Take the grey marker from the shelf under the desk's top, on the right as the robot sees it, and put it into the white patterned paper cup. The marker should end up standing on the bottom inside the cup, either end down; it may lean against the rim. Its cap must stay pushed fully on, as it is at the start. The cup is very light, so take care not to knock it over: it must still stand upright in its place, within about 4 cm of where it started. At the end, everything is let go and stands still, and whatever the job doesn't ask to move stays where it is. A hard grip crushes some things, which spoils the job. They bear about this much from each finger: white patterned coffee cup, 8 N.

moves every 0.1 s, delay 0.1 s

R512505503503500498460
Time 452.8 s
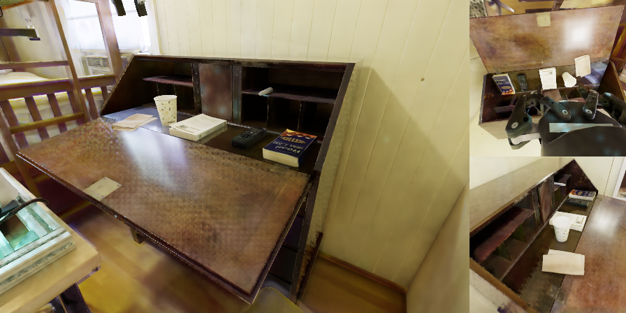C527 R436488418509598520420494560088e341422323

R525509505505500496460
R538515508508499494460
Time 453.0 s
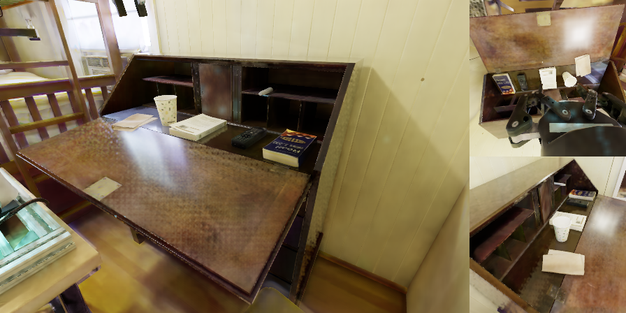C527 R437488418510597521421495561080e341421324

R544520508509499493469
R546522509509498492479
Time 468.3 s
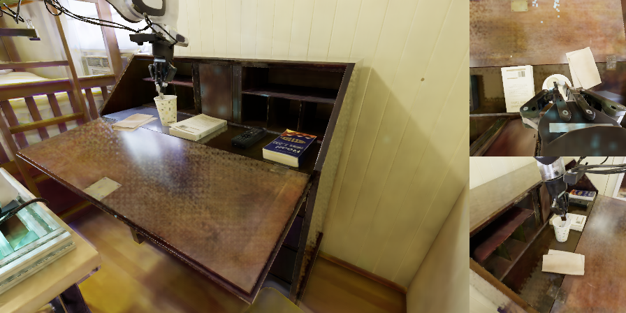C527 R428543472486596477417501556019e361437406

R503514499503497499490
R503515499503497499490
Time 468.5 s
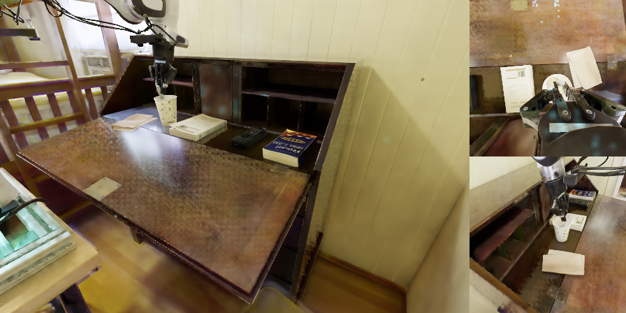C527 R428545472486596477417501556019e361437406

R503515499503497499490
R503512499503497499490
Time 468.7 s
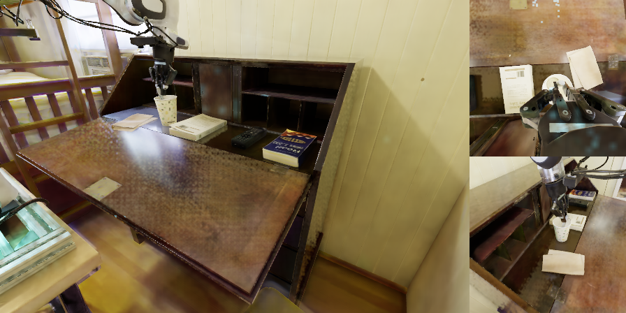C527 R428546472486596477418501557019e361438406

R504509498503497499490
R504506498503497499490
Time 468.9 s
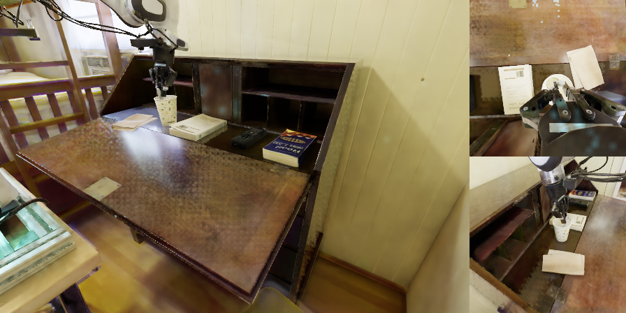C527 R428547472486596477418501557019e361438407

R504505499503497500490
R503504499503497500490
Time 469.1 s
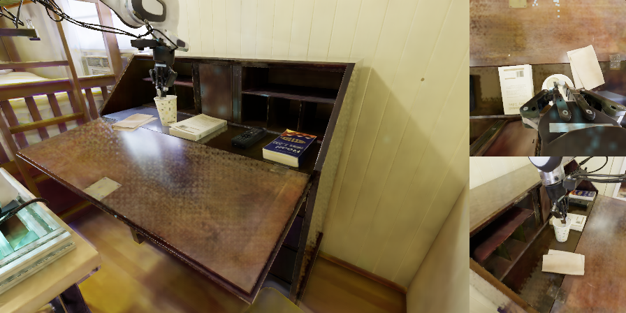C527 R428547472486596477418501557019e361438407

R503504499503497500490
R502504498503497499490
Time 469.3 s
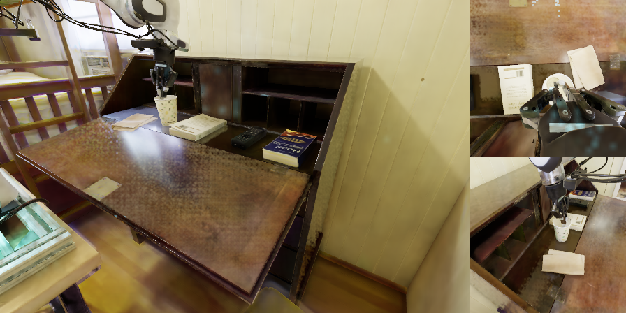C527 R429548473486597478417501556019e361438407

R500502498502498500490
R498500498
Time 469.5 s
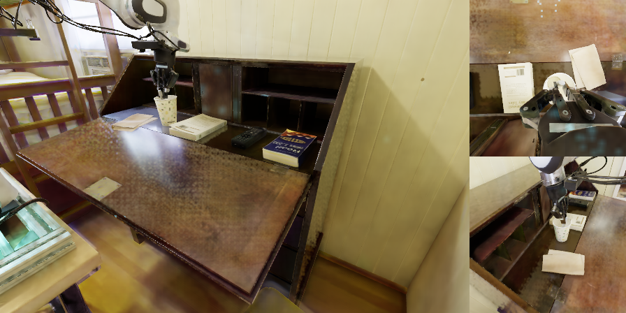C527 R430549472487597479416501555019e361438407

R497498499
R497498499
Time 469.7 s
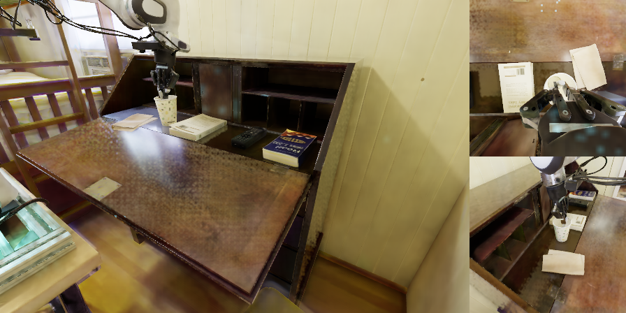C527 R430549472487597479416501554019e361438407

R497498500
R497498500
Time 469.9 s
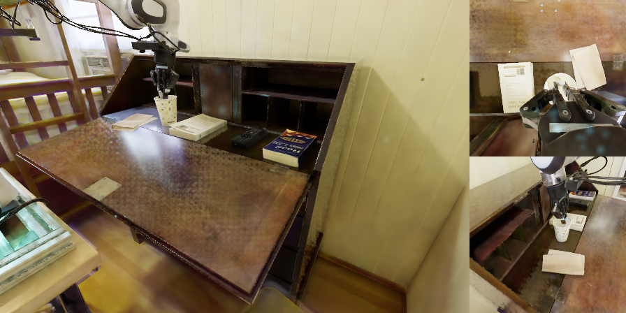C527 R430549472487597479416500554019e361438406

R498498500
hold
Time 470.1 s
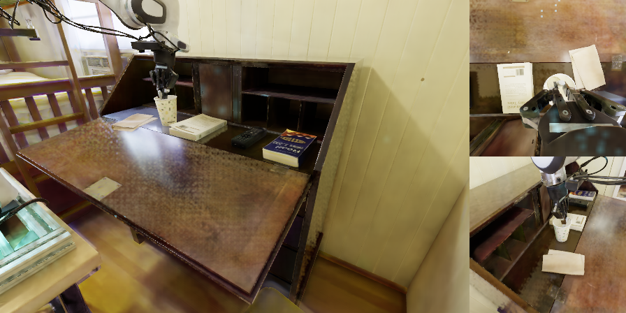C527 R429549472487597480416500554019e361438406

hold
hold
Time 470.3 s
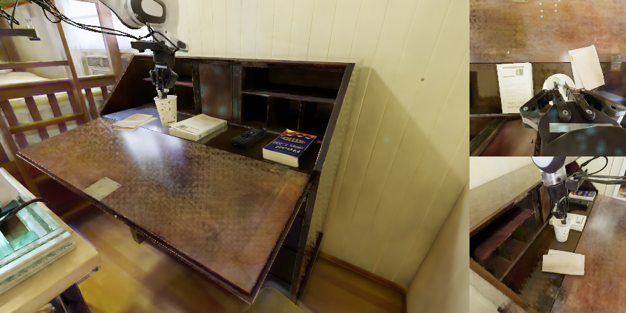C527 R429549472486597480416499554019e361437406

hold
hold
R501500500500500499518
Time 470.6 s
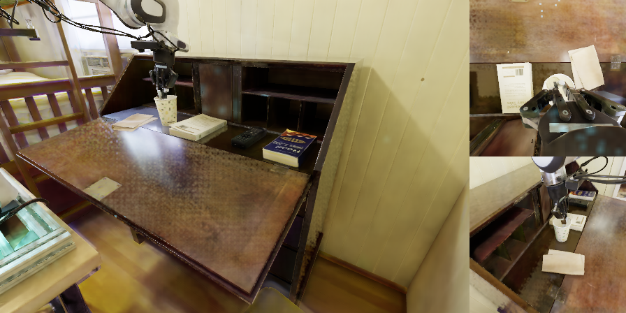C527 R429548472486597480416499554019e361437406

R501500500500500499518
R501500499500500499518
